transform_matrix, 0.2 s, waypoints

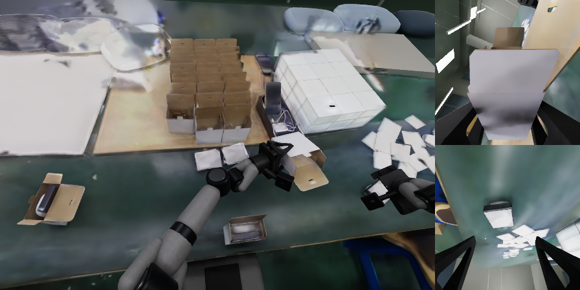R 354 -500 129, 18 -44 -88, 96 29 5, 88. L 486 -162 185, 31 -95 -5, -40 -8 -91, 51. Camera 246 141 694, 48 -14 -87, -11 -99 10
right matrix: -0.229 0.957 0.180 0.354 0.854 0.287 -0.435 -0.500 -0.468 0.054 -0.882 0.129; gripper: 0.088
left matrix: -0.863 -0.402 0.306 0.486 -0.298 -0.083 -0.951 -0.162 0.407 -0.912 -0.049 0.185; gripper: 0.051

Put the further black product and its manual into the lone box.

right matrix: -0.349 0.911 0.220 0.338 0.781 0.413 -0.468 -0.511 -0.517 0.009 -0.856 0.096; gripper: 0.090
left matrix: -0.887 -0.359 0.291 0.489 -0.285 -0.071 -0.956 -0.162 0.363 -0.931 -0.039 0.186; gripper: 0.048
